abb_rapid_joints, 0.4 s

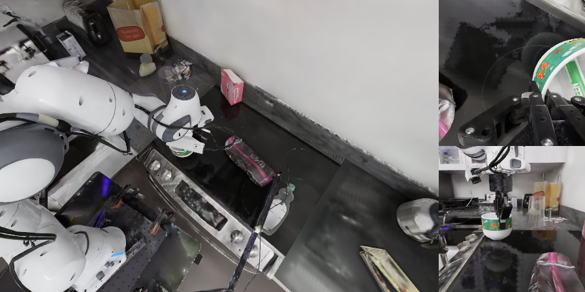R joints -7 15 0 -134 2 149 -26, 508 -62 105, -1 1 -100, -28 96 1, 6. Camera 209 -370 914, 39 23 -89, 51 -86 0
MoveAbsJ [-6.8,14.9,-0.3,-134.3,2.3,149.3,-26.0], vmax, fine, tool0;
g_MoveTo 5.9;

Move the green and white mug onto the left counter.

MoveAbsJ [3.6,11.6,4.1,-136.7,-1.5,149.1,-7.7], vmax, fine, tool0;
g_MoveTo 0.0;
